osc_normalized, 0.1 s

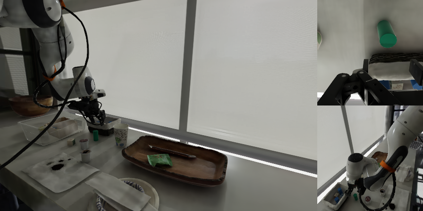R 628 319 102, 29 3 -96, -12 99 0, 66. Camera 0 -457 445, 84 48 -23, 50 -86 4

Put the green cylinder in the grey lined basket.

[-0.021, -0.004, -0.045, 0.000, 0.000, 0.000, -0.49]
